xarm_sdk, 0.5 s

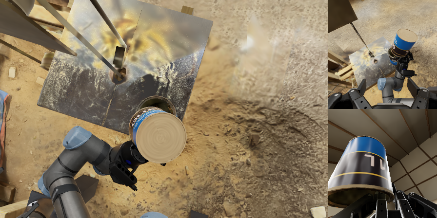R 462 -74 844, 52 -60 61, -50 -79 -36, 15. L 324 154 1081, 54 -21 -82, -51 -85 -12, 87. Camera 554 -102 1620, -3 8 -100, 29 -95 -9
right.set_servo_cartesian([461.8, -74.5, 844.0, -30.5, -45.2, 170.6])
right.set_gripper_position(150)
left.set_servo_cartesian([324.3, 154.4, 1080.9, -171.5, -34.4, -35.8])
left.set_gripper_position(849)

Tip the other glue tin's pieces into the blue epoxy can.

right.set_servo_cartesian([455.5, -74.5, 844.7, -31.1, -40.3, 170.6])
right.set_gripper_position(0)
left.set_servo_cartesian([324.3, 154.2, 1080.9, -171.6, -34.4, -35.8])
